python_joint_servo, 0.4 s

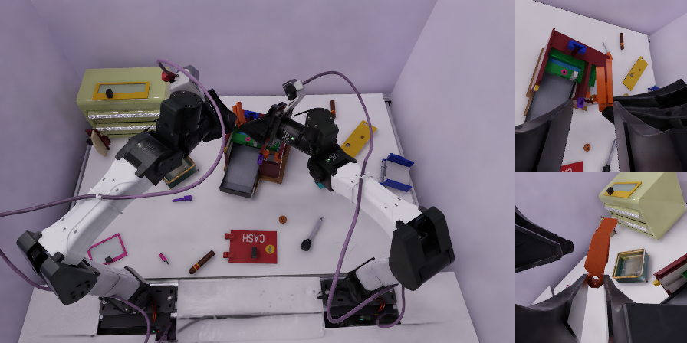R joints 28 83 62 22 -27 35, 352 -4 329, 56 83 1, 69 -46 -56, 17. L joints -41 82 90 -30 -18 -41, 350 49 362, 87 -35 -36, -12 -84 52, 44. Camera -156 -6 958, 51 -3 -86, -4 -100 1
right.servo_j([0.493, 1.442, 1.076, 0.385, -0.474, 0.604])
right.gripper.move(0.017)
left.servo_j([-0.710, 1.432, 1.572, -0.527, -0.309, -0.719])
left.gripper.move(0.044)

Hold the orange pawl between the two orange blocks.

right.servo_j([0.494, 1.442, 1.077, 0.385, -0.474, 0.604])
right.gripper.move(0.000)
left.servo_j([-0.732, 1.470, 1.636, -0.565, -0.344, -0.799])
left.gripper.move(0.043)
